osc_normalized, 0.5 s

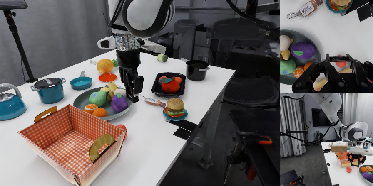R 570 -158 125, -3 4 -100, -57 82 5, 47. Camera 464 398 458, 12 -86 -49, -99 -13 -3

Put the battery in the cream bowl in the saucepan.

[-0.255, -0.386, 0.021, -0.007, 0.000, -0.172, 0.83]
